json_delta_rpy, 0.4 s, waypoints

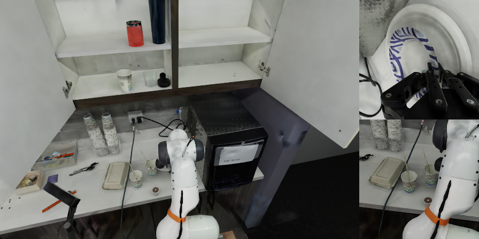R 643 -72 22, 53 -38 -75, -62 43 -66, 12. Camera -355 110 1235, 78 -16 -60, -21 -98 0

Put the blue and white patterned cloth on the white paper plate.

{"arm": {"position": {"x": 3.7, "y": -1.8, "z": -0.4}, "rotation": {"roll": -1.0, "pitch": -1.8, "yaw": 0.1}}}
